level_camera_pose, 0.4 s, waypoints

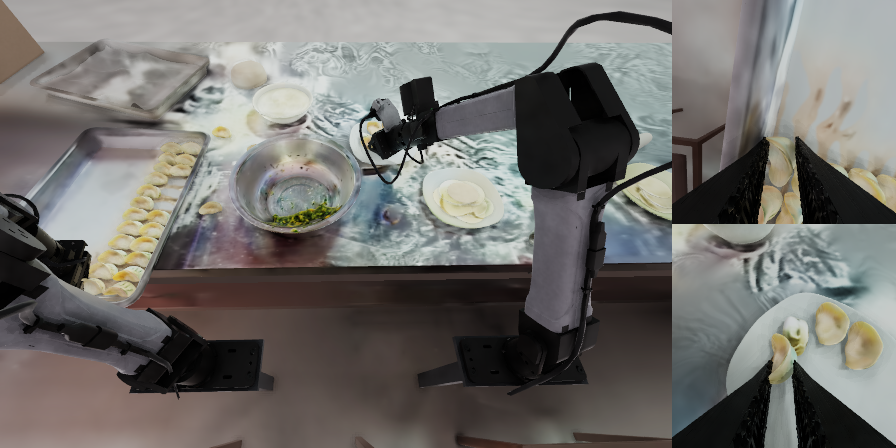R 110 512 588, -45 71 55, 78 0 63, 22. L -492 517 189, -25 97 -3, -17 -2 99, 30. Camera 541, 1 84 54, 100 -1 0
R528628397455571555578500563022 L377629297475597497483498599030

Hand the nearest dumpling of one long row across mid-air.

R528629397455570555578500563022 L377630297474596495481500598030
